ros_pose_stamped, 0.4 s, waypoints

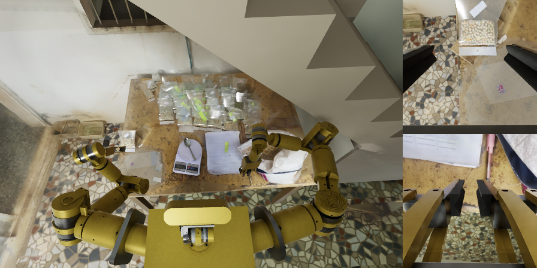R 309 -273 60, -1 -1 -100, 15 -99 1, 17. L 467 480 136, 53 -2 -85, -4 -100 0, 90. Camera -98 -10 1268, 49 -1 -87, -3 -100 -1
right_pose: {position: {x: 0.3088, y: -0.2727, z: 0.0600}, orientation: {x: 0.997, y: 0.077, z: -0.004, w: 0.005}}
right_gripper: {position: 0.0173}
left_pose: {position: {x: 0.4672, y: 0.4798, z: 0.1360}, orientation: {x: 0.962, y: -0.021, z: 0.274, w: 0.005}}
left_gripper: {position: 0.0895}

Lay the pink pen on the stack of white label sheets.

right_pose: {position: {x: 0.3112, y: -0.3037, z: 0.0268}, orientation: {x: 0.997, y: 0.075, z: -0.007, w: 0.008}}
right_gripper: {position: 0.0166}
left_pose: {position: {x: 0.4672, y: 0.4800, z: 0.1359}, orientation: {x: 0.961, y: -0.021, z: 0.276, w: 0.004}}
left_gripper: {position: 0.0910}
